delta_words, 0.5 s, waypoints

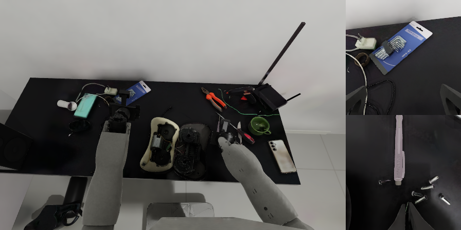R 253 879 326, 10 91 40, 97 0 -24, 4. L -224 720 434, -8 61 79, 99 16 -3, 89. Base. Camera 893, 0 88 47, 100 0 0

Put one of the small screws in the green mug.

R right 1 up 4 away 1 tipaway 1 close 3 B500500500
